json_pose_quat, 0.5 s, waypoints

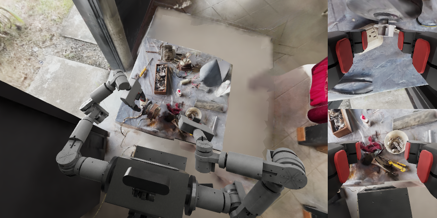R 419 -147 299, 48 7 -88, -16 -97 -16, 106. L 500 252 80, -4 -17 -98, -97 22 1, 79. Camera 128 -36 1303, 30 7 -95, 23 -97 0
{"right": {"position": [0.419, -0.147, 0.299], "rotation": [0.059, -0.963, 0.097, -0.243], "gripper": 0.106}, "left": {"position": [0.500, 0.252, 0.080], "rotation": [0.070, 0.621, -0.779, 0.052], "gripper": 0.079}}

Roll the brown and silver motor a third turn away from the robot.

{"right": {"position": [0.421, -0.148, 0.300], "rotation": [0.058, -0.963, 0.098, -0.243]}, "left": {"position": [0.498, 0.244, 0.072], "rotation": [0.070, 0.621, -0.779, 0.053], "gripper": 0.070}}
